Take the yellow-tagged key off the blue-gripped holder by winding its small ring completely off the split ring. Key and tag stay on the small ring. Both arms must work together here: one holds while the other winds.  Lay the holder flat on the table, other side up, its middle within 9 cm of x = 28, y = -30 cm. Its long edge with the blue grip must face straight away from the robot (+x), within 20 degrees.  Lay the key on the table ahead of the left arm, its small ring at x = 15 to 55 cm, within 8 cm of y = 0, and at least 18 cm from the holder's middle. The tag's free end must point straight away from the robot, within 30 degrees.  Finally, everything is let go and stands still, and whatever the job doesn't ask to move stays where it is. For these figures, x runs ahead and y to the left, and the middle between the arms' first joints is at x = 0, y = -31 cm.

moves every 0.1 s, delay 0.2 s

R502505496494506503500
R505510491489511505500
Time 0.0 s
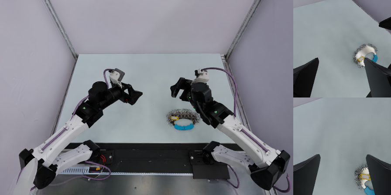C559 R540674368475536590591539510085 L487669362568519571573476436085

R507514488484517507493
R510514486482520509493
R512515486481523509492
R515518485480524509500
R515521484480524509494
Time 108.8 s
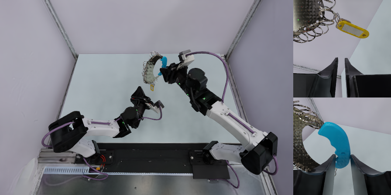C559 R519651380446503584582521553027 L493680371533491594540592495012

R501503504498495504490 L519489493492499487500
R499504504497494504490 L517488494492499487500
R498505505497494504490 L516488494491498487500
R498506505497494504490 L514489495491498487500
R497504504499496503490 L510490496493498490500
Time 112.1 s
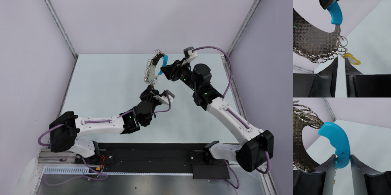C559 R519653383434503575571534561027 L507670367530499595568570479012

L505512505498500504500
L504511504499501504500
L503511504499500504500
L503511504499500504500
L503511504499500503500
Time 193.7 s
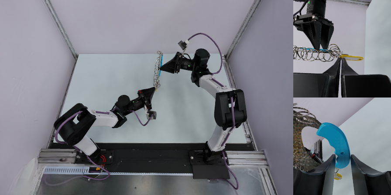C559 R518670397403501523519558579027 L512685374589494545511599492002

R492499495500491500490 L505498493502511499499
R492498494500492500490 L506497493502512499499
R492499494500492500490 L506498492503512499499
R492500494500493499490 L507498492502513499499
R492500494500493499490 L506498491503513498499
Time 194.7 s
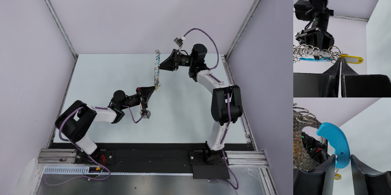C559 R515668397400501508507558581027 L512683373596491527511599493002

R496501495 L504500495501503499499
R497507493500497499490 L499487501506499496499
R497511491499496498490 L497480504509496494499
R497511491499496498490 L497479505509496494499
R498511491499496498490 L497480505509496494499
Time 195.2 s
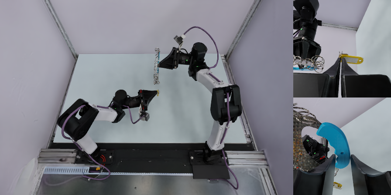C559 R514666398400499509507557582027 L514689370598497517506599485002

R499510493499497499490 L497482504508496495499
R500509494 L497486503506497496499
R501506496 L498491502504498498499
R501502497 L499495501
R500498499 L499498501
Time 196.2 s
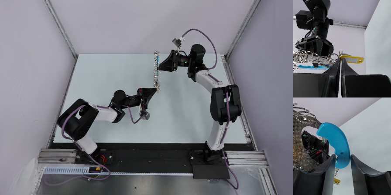C559 R514669396400501506505558581027 L514684371598491520511599492002

hold
hold
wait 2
R501495503
R502492506
R502488509
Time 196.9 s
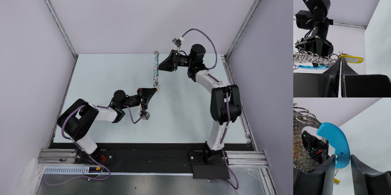C559 R514669396400500506505558581027 L514684371598491520511599492002

R503485512
R503487513 L501498499
R503492514496500499490 L501498499
R503501512494500499490
R503507511494500498490
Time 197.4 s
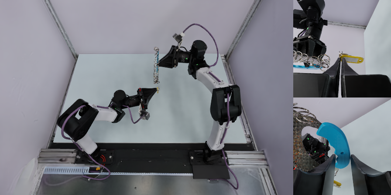C559 R513662397400499505504553584027 L514684371598491520510599492002

R503510509494501498490
R504510508494501499490
R504508508496501499490
R503507508497501499490
R503507508497501499490
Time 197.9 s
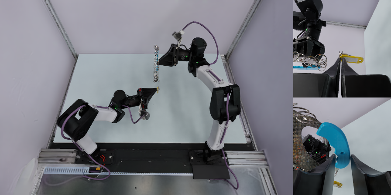C559 R513661398400500504503556583027 L514684371598491520511599492002

R503504506
R502502503
hold
hold
hold
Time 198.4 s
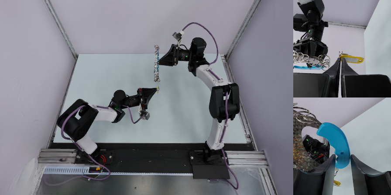C559 R514663400400501505505559581027 L514684371598491520511599492002

hold
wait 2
L495500501499498501499
L490500502497497503499
L483500503495494505499
L477503505492492507499
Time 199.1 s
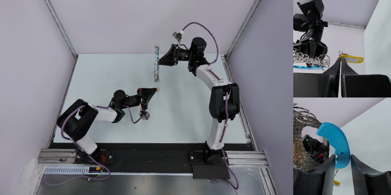C559 R514663400400501505505558581027 L514684371598492520510599492002

L470510508489489510499
L465520512485487513499
L460528513481485516499
L457533514479484518499
R500501498501500500490 L455535515477483519499
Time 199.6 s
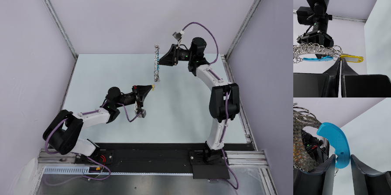C559 R514663400400501505505558581027 L506678371596497528506599489002

R499502496502500500490 L453533516477482519499
R498505493504500500490 L453531516477482519499
R498508489505500500490 L452531515477482519499
R498512485506499500490 L452533513476482520499
R498511482508499500490 L451534513476482520499
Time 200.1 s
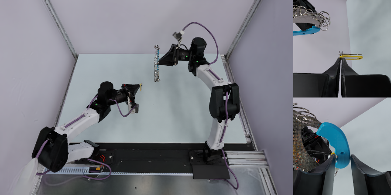C559 R514664400400501505505557582027 L490682376587521545493595469002

R497505478511499501490 L451534512477482519499
R495501475514499501490 L450534511477482519499
R494500474515498501490 L451537512477483519499
R494501475515498501490 L451539513476483519499
R495504477515499501490 L452539513477483519499
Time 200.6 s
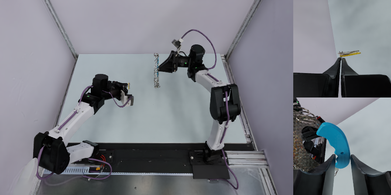C559 R514672395400502504504554584027 L473687381570547554485583447002

R496507477514499500490 L452538512477483518499
R495507477514499500490 L452537512478483518499
R495506478514499500490 L452536512478482518499
R495506478514500501490 L452537513478482518499
R495507478513500501490 L452537512478482518499
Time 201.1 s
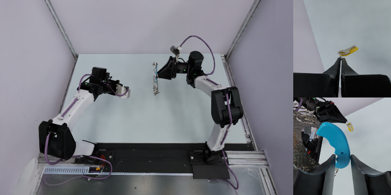C559 R512677388400502501502543590027 L457696387547571552483565426002

R495508479513500501490 L453537512479482517499
R495507480513500501490 L455536510480482516499
R497503485511501501490 L466528505484486512499
R497503486510501501490 L470525503485488511499
R498502487510501501490 L472523502487489509499
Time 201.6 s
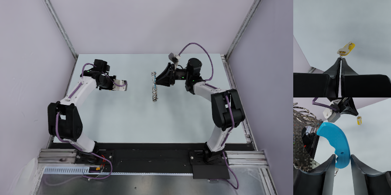C559 R511682381400502499499532595027 L443706394522588542487546412002

R498502486508501501490 L474521503488489508499
R497502486507501500490 L476522502488489507499
R498501488507501500490 L479521500489490507499
R498500489506501501490 L482518500490492506499
R499501490505501501490 L483517498491492505499
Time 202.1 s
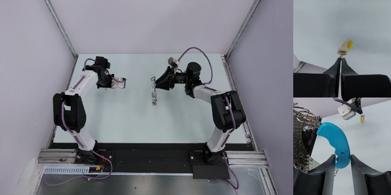C559 R510684378400502498498525597027 L436710397510593535492535407002

R499501492503502500490 L485515497492494504499
R499501492503502500490 L486515497492494503499
R499500492503502500490 L486515497492494503499
R499502491 L486516498492493503499
R499502491502501500490 L486517498492493503499
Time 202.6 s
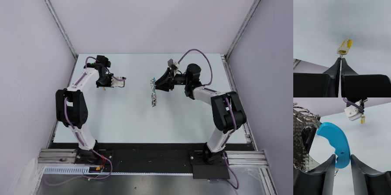C559 R510685377400502498498520598027 L433712399504595531494531405002

R499501492 L488515496493494503499
R499500493 L490513495494495502499
R500499493 L492511494494496502499
R500499493 L492511494495497501499
R500498494 L493511495495497501499
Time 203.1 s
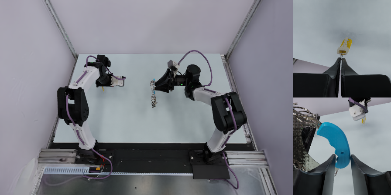C559 R510686376400502498498519598027 L431714400501596529497529404002

R499497497 L493511495495497501499
L494510495495497501499
L496508496496498501499
R500502501 L498503498
R500502501
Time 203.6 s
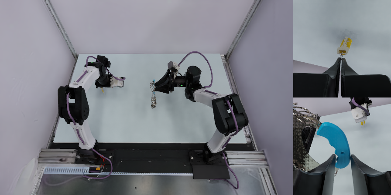C559 R509685374400502499499517598027 L430716398499597525498525403002

L500498501
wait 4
L501506498
L501513495
L502520491
L503525486
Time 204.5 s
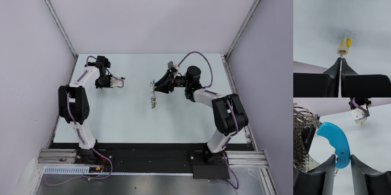C559 R509685374400502499499517598027 L429717398499597524499524403002

L504524483
L506519483503500499499
L508522479502501498499
L509525476
L510526473
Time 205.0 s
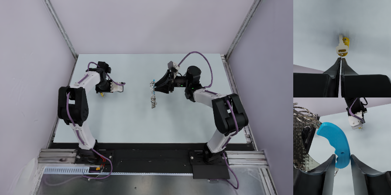C559 R509685374400502499499517598027 L428724394497597524500524403002

L511531468497501498499
L510534463494501497499
L508536460492501497499
L507536461489501498499
L504538458486501498499
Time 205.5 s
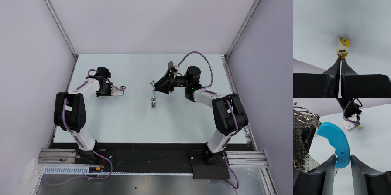C559 R509685374400502499499518598027 L429724391497593535500535407002

L503539455484501498499
L501540453484501498499
L500541451483501499499
L501541450482501499499
L500541449481502499499
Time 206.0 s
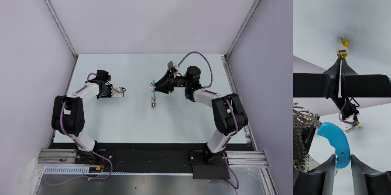C559 R509686374400502499499518598027 L429725390498591541500541409002

L500541449480502499499
L500541447479502499499
L500541448479502499499
L500540450479502499499
L501539453480502499499
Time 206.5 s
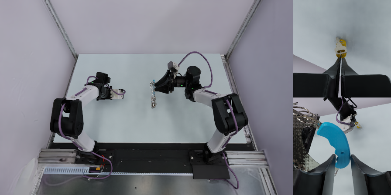C559 R509686374400502499499518598027 L429725388498591542500542409002

L502523472488501499499
L503513485494501498499
L503511487495501498499
L502510489496501498499
L502507492497501499499
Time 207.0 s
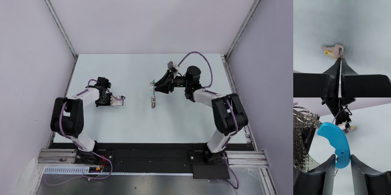C559 R509686374400502499499518598027 L429733378498596528499528404002

L501506494
L501506494
L501506494
L501506494
L501506494
L501506494
L501506494
L501505494
L501506494
L501505494
L501503495497500499514
L501501497497500499509
L501501497497500499516
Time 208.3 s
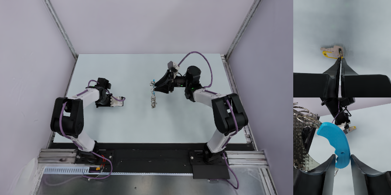C559 R509685375400502499499518598027 L429734377498596527499527404002

L500498501500500500507
L499495504501500501507
L499495505
L499495505
L499494506
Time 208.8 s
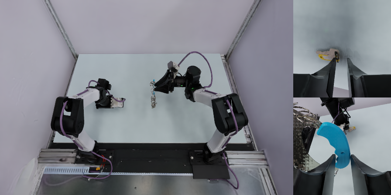C559 R509685375400502499499518598027 L429736374500597522499522403019

L499492506503500501505
L499491506502500501505
L499484505503500501509
L499477505503500501506
L499465505504500500510
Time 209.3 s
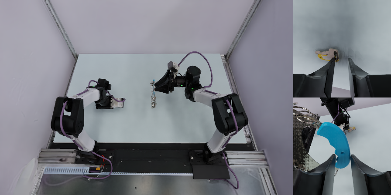C559 R509685375400502499499518598027 L429736374500598522499522402024

L500453507505500500506
L500458507505500500500
L499470505504500501500
L499485501
L499491500
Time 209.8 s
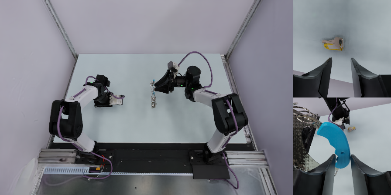C559 R509685375400502499499518598027 L429727375500597523499523403034

L499490503
L499490505503500501500
L500490506504500500500
L500490506504500500500
L500492505503500500500
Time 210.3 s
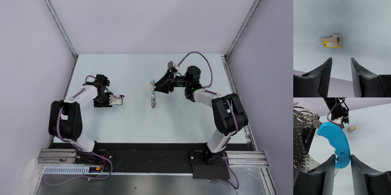C559 R509685375400502499499518598027 L429726373499598521499521402034

L500495504
L500499502
hold
L500503499
L500503499
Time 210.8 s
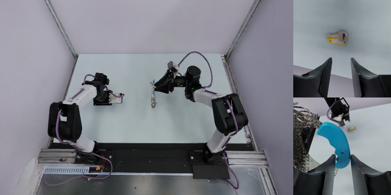C559 R509685375400502499499518598027 L429723375499597525499525403034

L500503499
L500503499
L500503499
L500502499
L500502499
L500503499
L502497499499500497500
L503492499499501495500
L506484498499501491500
L508477500499502487500
L511470499499502483500
L515465498499504480500
L520460495499505477500
L524457493498506474500
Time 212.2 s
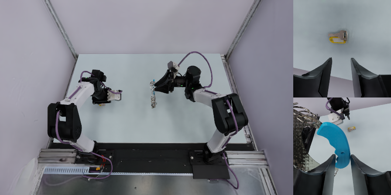C559 R509685375400502499499518598027 L430719376508597522502522403034

L528457492497506472506
L532457491497506470506
L536460490496506469506
L538464489495507468500
L540467490495507468500
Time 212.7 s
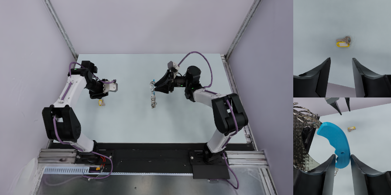C559 R509685375400502499499518598027 L436704377534591522506521402040

L542469491494506467500
L544470491494506467500
L546469493495506467500
L547470494496505467505
L549470495496505466505
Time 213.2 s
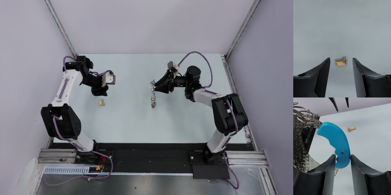C559 R509685375400502499499518598027 L448694375562577515506515401041

L552471496496504466505
L554472497495504465500
L557475497495505465500
L558478497495505465500
L557480497496505466500
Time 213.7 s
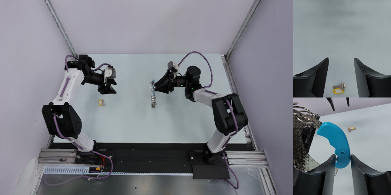C559 R509685375400502499499518598027 L462686375584553511507510401047

L556476499498504467500
L541473499501504474500
L537469501504504475505
L534470502504504477505
L531477498503505480500
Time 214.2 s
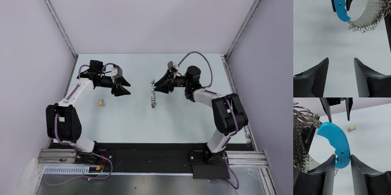C559 R509685375400502499499518598027 L480686375596527507508499400047

L530477497504506482500
L526476497505505484500
L522479496505505486500
L517484496504504489500
L512490496503504492500
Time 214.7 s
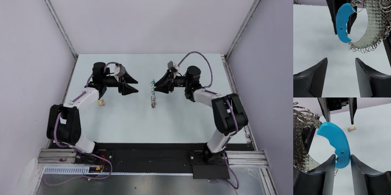C559 R509685375400502499499518598027 L490682376599508506507497400051

L510493495503503494500
L510496495503503495500
L511500494502503495500
L512502495501502495500
L509502495500501496500
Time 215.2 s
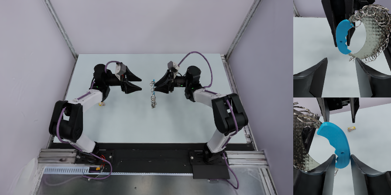C559 R509685375400502499499518598027 L494679376600499504504499400051

L506501496501501497500
L503500497
L502502498
L501503498
L501504498
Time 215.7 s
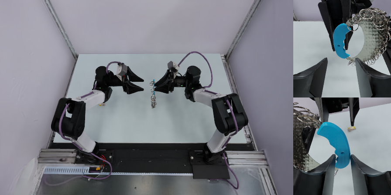C559 R509685375400502499499518598027 L497678375600496502502499400051

L501504498
L501503499
L501501499
hold
hold
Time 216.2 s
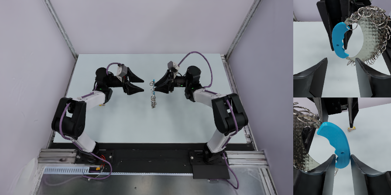C559 R509685375400502499499518598027 L497679375600495502501499400051

hold
L510497504497502502500
L518494507495504503500
L519493508495504503500
L519492508498503502496
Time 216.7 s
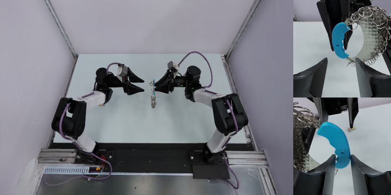C559 R509685375400502499499518598027 L498679375600496501501498400051

L515495506
L516495504
L513494505
L511492505
L509491506
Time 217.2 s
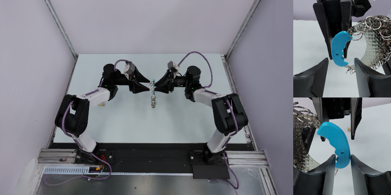C559 R509685375400502499499518598027 L505679375600498497497493400048

L510491506
L510491505
L509492505503500500495
L509492505503500500495
L506491505
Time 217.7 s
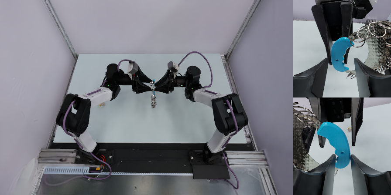C559 R509685375400502499499518598027 L509679375600498498497492400047

L504491505
L502491505
L501491505503500500500
L501491504503500500500
L501492503
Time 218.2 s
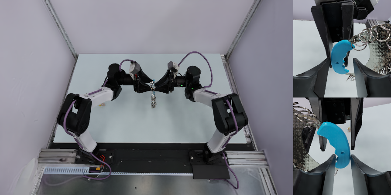C559 R509685375400502499499518598027 L510680375600499498498492400043

L500496502
hold
hold
hold
hold
